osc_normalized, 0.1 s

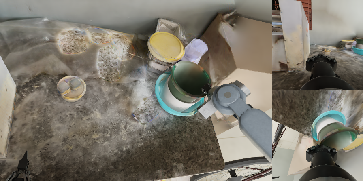R 512 -561 187, 51 -40 -76, 75 64 18, 6. L 317 165 119, 99 -10 -10, -10 -100 0, 0. Camera 144 0 857, 47 -29 -84, -14 -96 25

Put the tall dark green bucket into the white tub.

[0.004, 0.000, 0.005, 0.000, 0.000, 0.000, 0.32, 0.000, 0.000, 0.000, 0.000, 0.000, 0.000, 1.00]
